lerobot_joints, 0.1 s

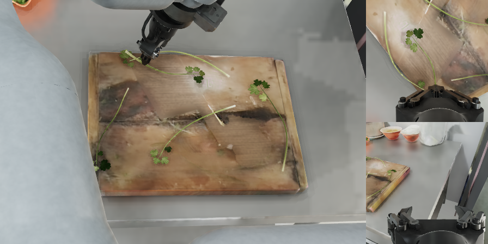R joints 83 -73 -85 116 4 -30 -79, 297 -455 178, 74 30 -60, 38 -92 1, 89. L joints 144 78 -79 -72 -19 20 57, 554 103 80, 10 15 -98, -83 56 0, 3. Camera 0 198 874, 46 -18 -87, -8 -98 16
{"right_j1.pos": 82.8, "right_j2.pos": -72.6, "right_j3.pos": -85.3, "right_j4.pos": 116.4, "right_j5.pos": 3.6, "right_j6.pos": -29.9, "right_j7.pos": -78.8, "right_grip.pos": 100, "left_j1.pos": 144.2, "left_j2.pos": 77.8, "left_j3.pos": -79.0, "left_j4.pos": -72.2, "left_j5.pos": -18.7, "left_j6.pos": 20.4, "left_j7.pos": 57.5, "left_grip.pos": 3}

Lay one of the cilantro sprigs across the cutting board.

{"right_j1.pos": 82.8, "right_j2.pos": -72.6, "right_j3.pos": -85.3, "right_j4.pos": 116.4, "right_j5.pos": 3.6, "right_j6.pos": -29.9, "right_j7.pos": -78.8, "right_grip.pos": 100, "left_j1.pos": 144.3, "left_j2.pos": 77.2, "left_j3.pos": -79.9, "left_j4.pos": -72.8, "left_j5.pos": -18.3, "left_j6.pos": 20.4, "left_j7.pos": 58.0, "left_grip.pos": 1}
